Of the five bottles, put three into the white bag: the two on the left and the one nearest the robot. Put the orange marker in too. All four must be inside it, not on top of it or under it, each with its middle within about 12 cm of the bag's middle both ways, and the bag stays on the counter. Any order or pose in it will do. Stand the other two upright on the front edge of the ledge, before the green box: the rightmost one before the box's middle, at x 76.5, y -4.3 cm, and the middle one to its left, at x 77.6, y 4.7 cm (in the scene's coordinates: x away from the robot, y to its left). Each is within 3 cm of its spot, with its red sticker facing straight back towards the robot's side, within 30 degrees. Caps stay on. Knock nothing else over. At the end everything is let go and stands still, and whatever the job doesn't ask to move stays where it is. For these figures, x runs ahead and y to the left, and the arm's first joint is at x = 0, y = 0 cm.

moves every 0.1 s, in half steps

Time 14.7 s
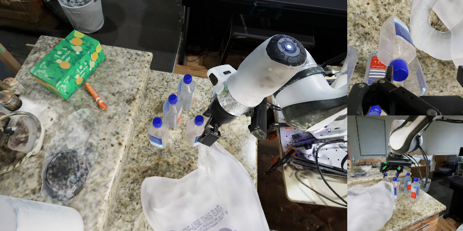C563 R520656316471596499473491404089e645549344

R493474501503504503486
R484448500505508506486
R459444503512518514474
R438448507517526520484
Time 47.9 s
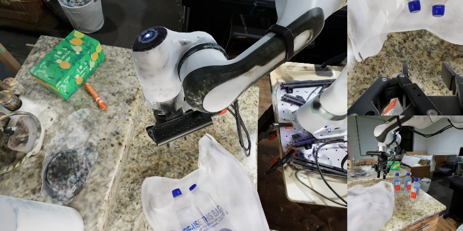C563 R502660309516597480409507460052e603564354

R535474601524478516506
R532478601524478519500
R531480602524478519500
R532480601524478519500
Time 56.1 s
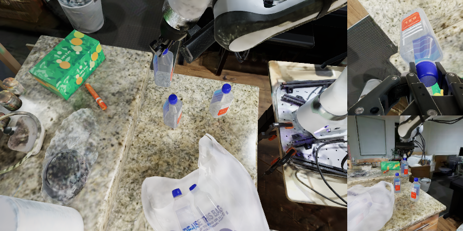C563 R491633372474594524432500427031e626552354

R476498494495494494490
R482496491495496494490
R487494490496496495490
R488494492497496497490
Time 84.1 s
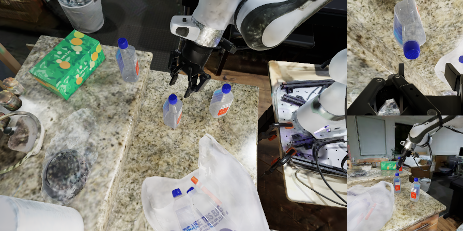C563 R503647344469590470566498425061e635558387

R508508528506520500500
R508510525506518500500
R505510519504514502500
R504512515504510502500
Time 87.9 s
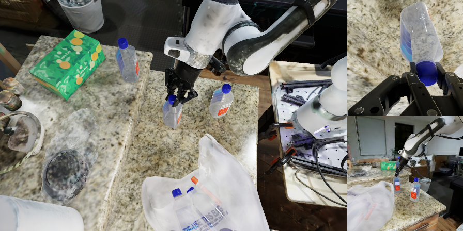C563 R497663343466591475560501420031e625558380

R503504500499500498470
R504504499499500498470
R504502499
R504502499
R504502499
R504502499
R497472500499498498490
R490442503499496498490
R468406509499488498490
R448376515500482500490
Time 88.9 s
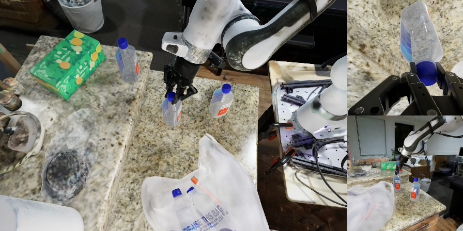C563 R496657344468591475562500422030e625558380

R432360518500476500490
R425354519497474500490
R413362518496474498490
R402376523496472498490
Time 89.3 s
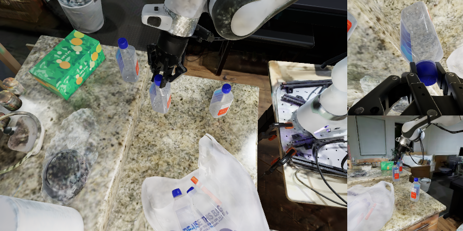C563 R487640346471592473570502429030e623559381

R425418519496480498490
R450456518496488498490
R476490518
R487504519
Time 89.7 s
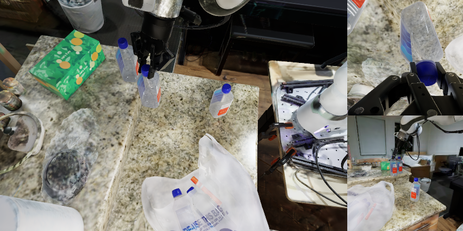C563 R479629346473591468576499435030e615564384

R490506519
R491504518
R492502515
R495500509
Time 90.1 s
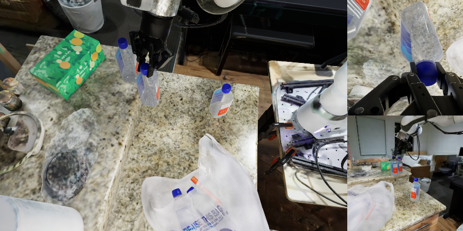C563 R478630349474591469577500436030e614565385

R497500505
hold
hold
hold
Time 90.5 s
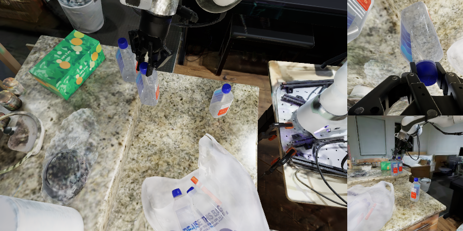C563 R478630349474591468577500436030e614566386

hold
hold
hold
hold
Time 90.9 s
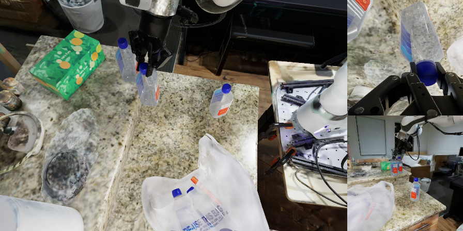C563 R478630349474591468576499435030e613566386

R472494508500496500490
R443490514501490502490
R437488512498488501490
R422498510496484501490
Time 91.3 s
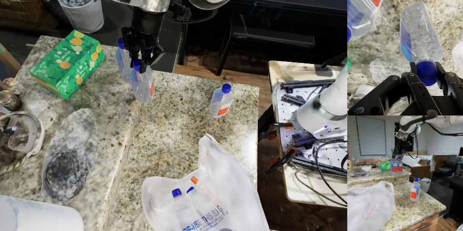C563 R473628351474592471577501436030e609568385

R418508511493482501490
R418512514494482502490
R425518511491484502490
R435520507493486504490
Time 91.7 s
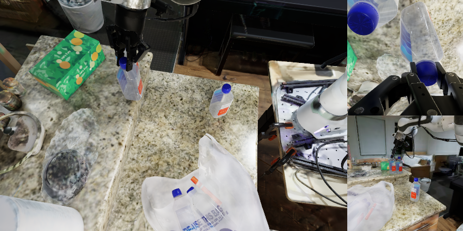C563 R462629353476592469580500440030e598577384

R445518507494488502490
R454516505494490502490
R467510501496490501490
R477514501497490503490
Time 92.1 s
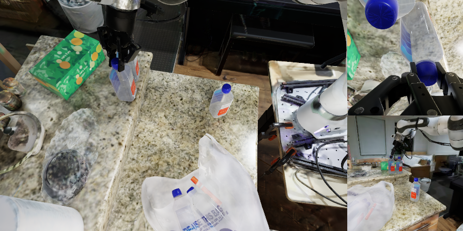C563 R457631354477591467580499441030e592582383

R483518501497492503490
R487524500497492503490
R488526502498492501490
R490528501500492503490
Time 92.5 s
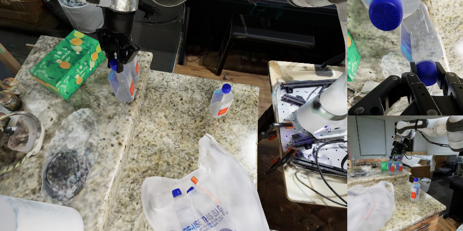C563 R456632354477591467581499441030e590584383

R490522501498492504490
R490516498498492504490
R492512499498492504490
R492510499498492504490
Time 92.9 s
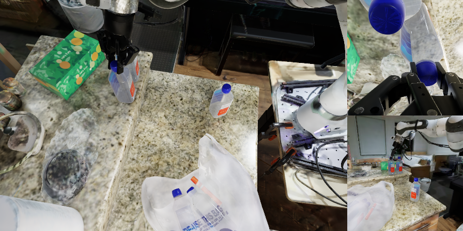C563 R456634354478592467581498441030e590585383

R492508499498492504490
R492508499498494504490
R492508499498494504490
R492506496
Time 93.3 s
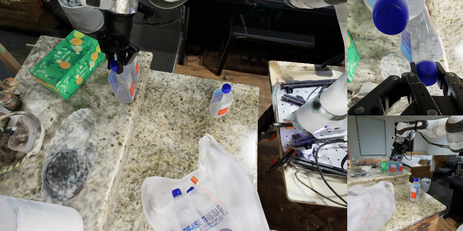C563 R456634354478591466582499443030e590585383

R493506495
R495506497
R497504497
R500504497
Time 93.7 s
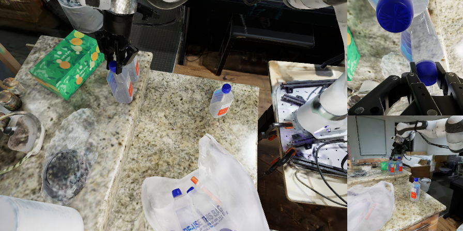C563 R455634354477591465583500444030e589586383

R500504497
R500504497
R502504499
R502504499
R502504499
R503504497
R503504497
R503504497
R503504497499500498526
R503504497500500500526
R503504497500500500526
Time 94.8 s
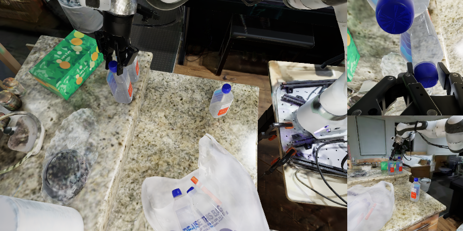C563 R454636354477591465583499444043e589586383

R502500499500500500517
R501488502500500500508
R503482503
R503480503
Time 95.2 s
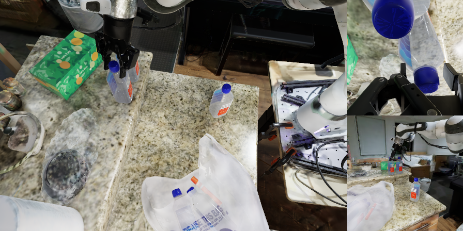C563 R454637353477591465583499444056e589587384

R503482503
R503484503
R504490502
R504498502
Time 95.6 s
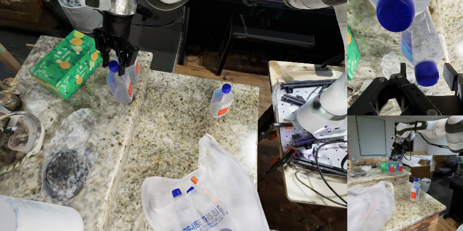C563 R454635354476591465583500444056e589586383

R506502500
R519476516502498496500
R531448534505498496500
R551438546512494493500
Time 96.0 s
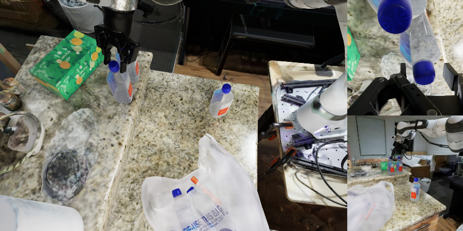C563 R456632356478591466583500444056e590585383

R569438551519490489500
R578448549522488486500
R586474527524486485500
R591498509527484485500
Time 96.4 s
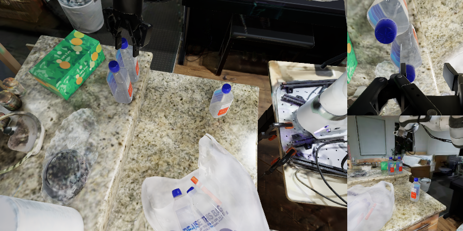C563 R465623362484595472586499449056e594579382

R598518496530482486500
R607532491531480484500
R613538491534480485500
R615542494535482486500
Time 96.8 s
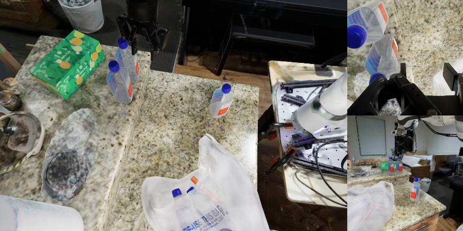C563 R480625358495598483591498459056e601571380

R589534501529486491500
R588536505530486493500
R588536505532486494500
R595540501535484494500
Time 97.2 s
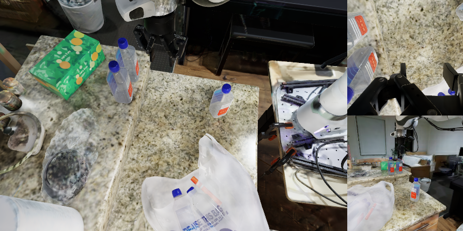C563 R492629356502600495594496466056e609564376

R574532504527488498500
R575532502528486500500
R578534500530486498500
R587538498533484499500
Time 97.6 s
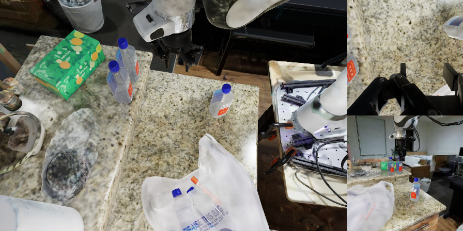C563 R503633354506600506596496473056e617558369

R568530500527488501500
R567530502530488501500
R566530504531486503500
R575534502534484503500e591484285
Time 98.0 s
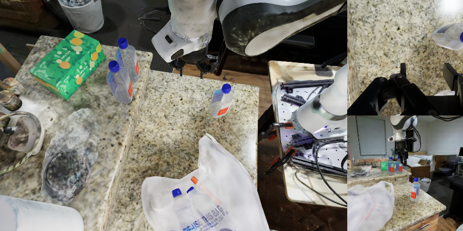C563 R514637351508599514598495480056e626553355

R585536505539482503500
R586532512545484504500
R587530516548482507500
R583526511543482508500
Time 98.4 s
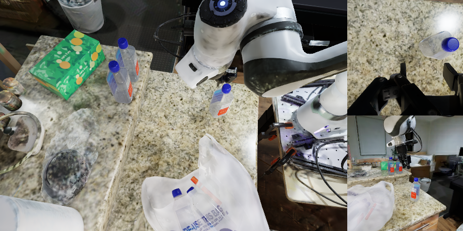C563 R525642348509596527599495487056e636552333

R576524509538482508500
R566520510532484507500
R553518510528486508500
R542516509522488508500
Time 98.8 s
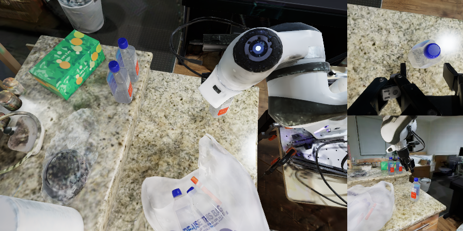C563 R537645347506590543600497494056e650556318

R532516507518490506500e553520463
R524514506514490507500e543516474
R517512504511492507500
R512512505511492507500
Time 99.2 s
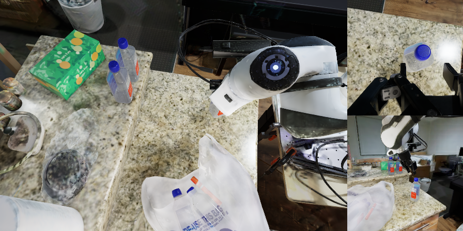C563 R542647347504587548600497496056e656558314

R512512505509492505500
R511512504509492505500
R511510504509492505500
R504508505509492505500
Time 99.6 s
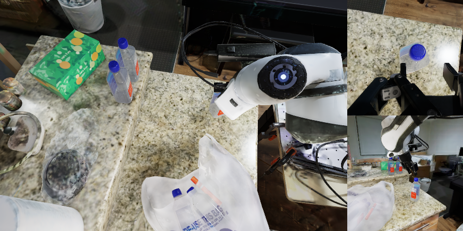C563 R545648346503586551600497498056e658559313

R500506506507494505500
R495504507507494505500
R492504506504494505500
R491504505504494505500
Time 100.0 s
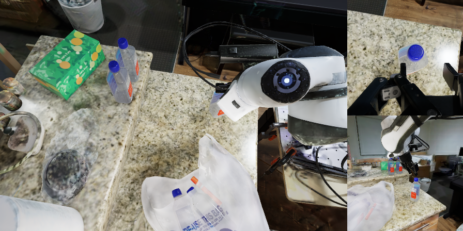C563 R546648346503585552600498498056e660560312

R491504505504494505500
R494504505503496503500
R497502505
R498500504
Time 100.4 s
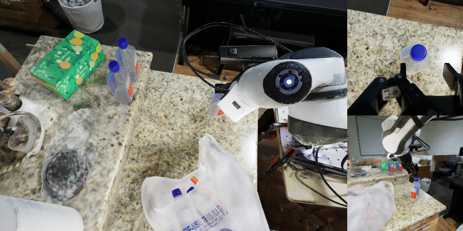C563 R545649347500585552600500500056e660560311

R498498504
hold
hold
hold
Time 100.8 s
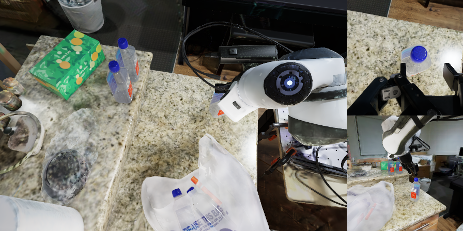C563 R545649347500585553600500501056e660560311

hold
hold
R500524516
R499550533500502500500
R500548531
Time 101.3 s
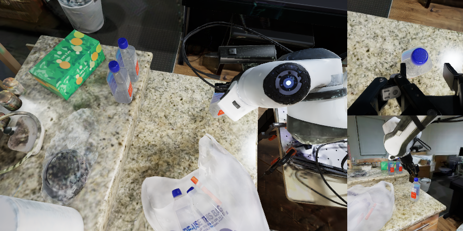C563 R545650348499585553600500501056e660560311

R498558535
R496560532
R494562531
R496564532
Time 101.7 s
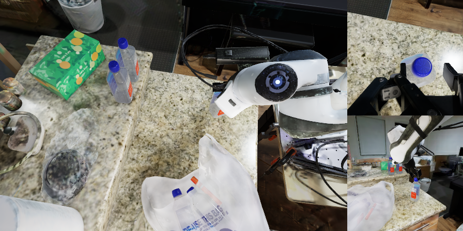C563 R545658355500585553600499502056e657559312

R497546521500506500500
R496530508500506500500
R494516500500506503500
R493510495500506503500
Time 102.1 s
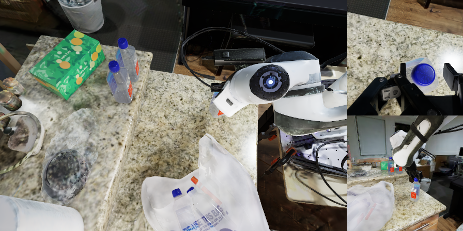C563 R545662357500585553600498502056e654559313

R493508495500506503500e486494509
R495508497500506503500
R495508497500506503460
R495504497498504501460
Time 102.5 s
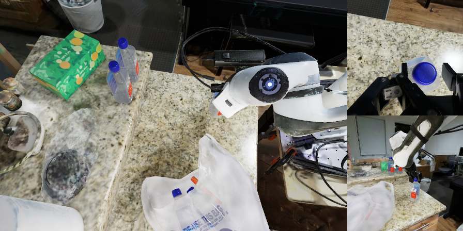C563 R545663357500585553600500500048e654558313

R496502498500502500460
R496498498500500500460
R497498497500500500467
R502500499499500498469
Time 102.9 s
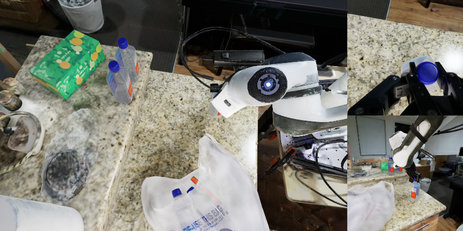C563 R544663357500585553600500499031e653558314

R502500499499500498469
R502500499499500498469
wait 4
R491484492495498497490
R477466485489494496490
R459462477482488494490
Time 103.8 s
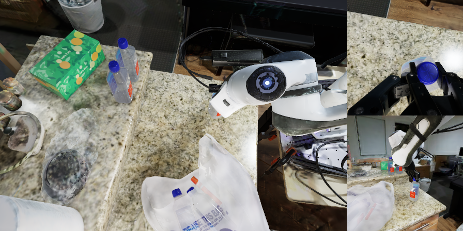C563 R543663356500585552600500500031e652558315

R450464474477484491490
R451474473475484489490
R466484479479488491490
R473490483482488491490
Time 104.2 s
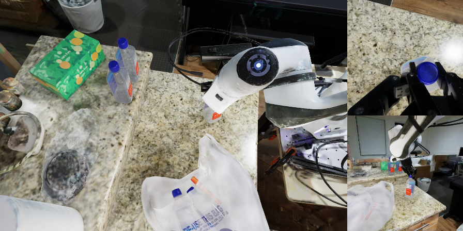C563 R536659352499590543600498506031e647555321

R477492485485488492490
R480490485488488492490
R481490487489488493490
R483490489492490494490
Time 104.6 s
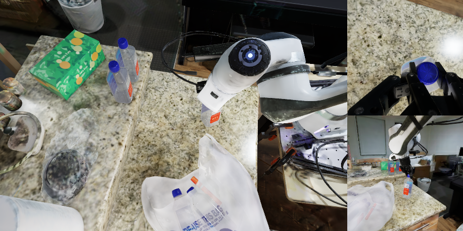C563 R532658350500593538599496510031e644553326

R484490490492490494490
R485490492492490494490
R486490493495490494490
R491492495498492494490
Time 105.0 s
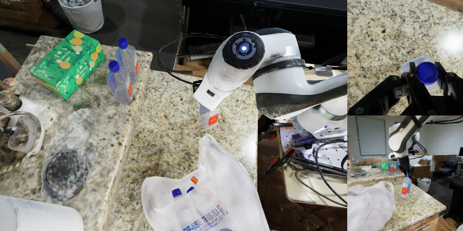C563 R530658349500594534599496512031e642552329

R496492498499492496490
R500492500502492496490
R501492502503494497490
R503492503503494497490
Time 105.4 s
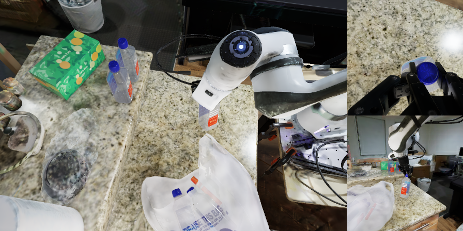C563 R529658348501595532599495513031e640552331

R503492503503494497490
R503492503503496497490
R503492503
R503494503
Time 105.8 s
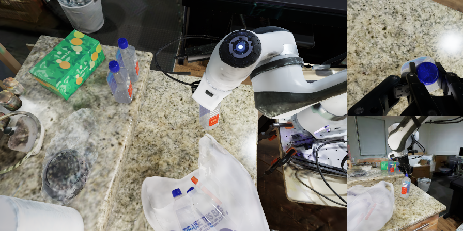C563 R529658348501595533599493515031e640552331

R501496504
R501498504
hold
hold
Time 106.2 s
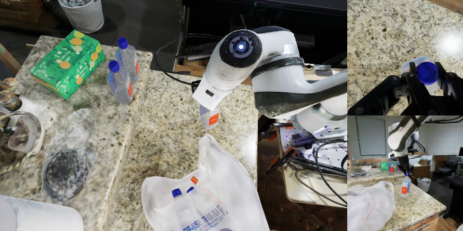C563 R529657349501594534599493515031e640552330

hold
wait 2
R476502484489490496490
R452500467478482490490
R450500466478484490490
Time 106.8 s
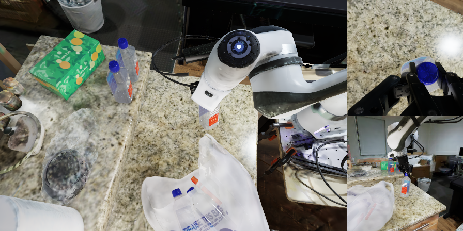C563 R527657347501595533598492520031e638552333

R433502454469480485490
R422506448462478482490
R435508453466484484490
R427514447460484481490
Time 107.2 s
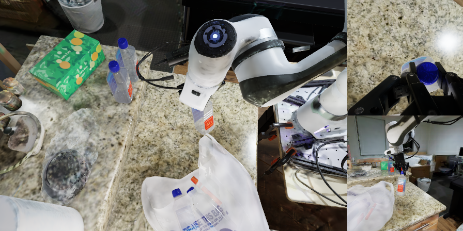C563 R520655344504597526594488532031e629552348

R422518438458484478490
R432522437465486480490
R423528434464486476490
R420534436466482471490
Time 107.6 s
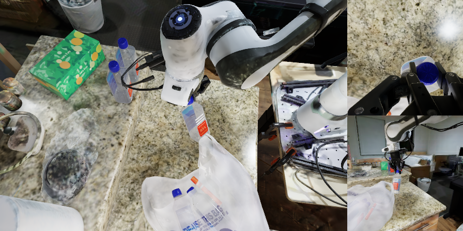C563 R510654338511599511590485542031e612560367

R428532443470484473490
R422538438467480470490
R419544435466476466490
R435542445474482472490
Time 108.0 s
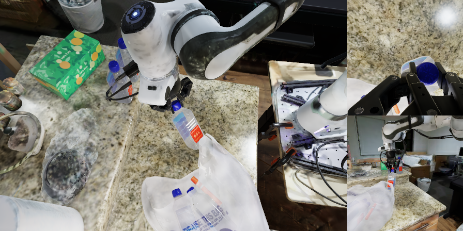C563 R500655332523597499583481553031e596573372

R442552437473480471490
R449558430471476469490
R468564415469472466490
R484572401465470464490
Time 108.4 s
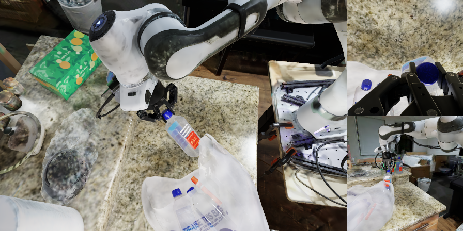C563 R495658325536593490573479565031e583587368

R511578394466472466490
R530580396467476467490
R544574400471478469490
R556566406473484471490
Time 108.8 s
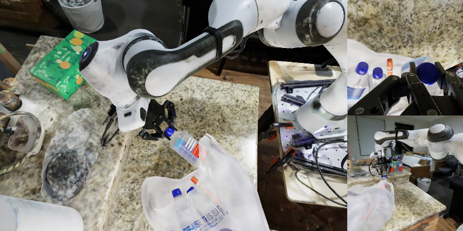C563 R499666314550585484561479576031e575600362

R566562408476490471490
R573562410477492470490
R566554426481494474490
R574560433486500470490
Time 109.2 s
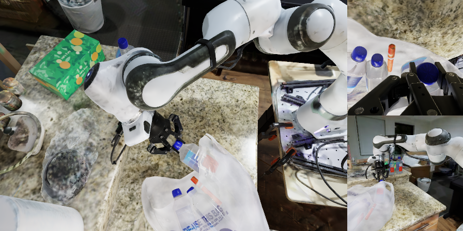C563 R505670306558579478557480580031e573604362

R581562435486508468490
R582564442489516465490
R577566448492524465490
R569564455494532465490
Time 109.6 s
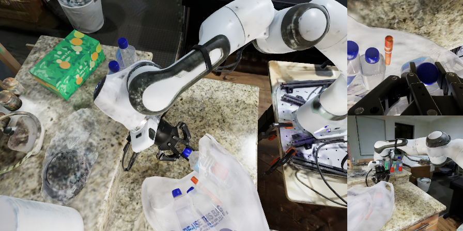C563 R513677301567568471558477578031e573607366

R565562459496536464490
R570564459496540464490
R576570457495546463490
R581570450496538467490
